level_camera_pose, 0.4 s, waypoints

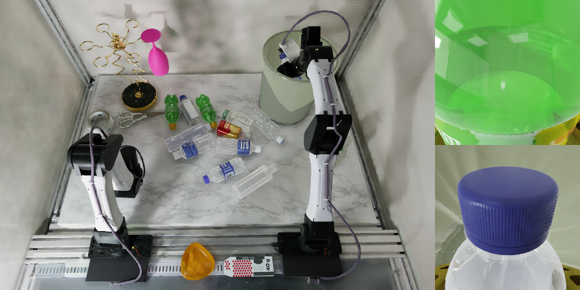R 270 762 772, -13 80 58, 85 -21 49, 57. L -458 900 455, -91 16 38, 39 -1 92, 56. Camera 951, 0 87 50, 100 1 0
R567691443487580558585479549057 L386725364409516538539499592056

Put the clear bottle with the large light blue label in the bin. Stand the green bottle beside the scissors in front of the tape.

R567705446488584553586482548017 L386725364409517538538499592015
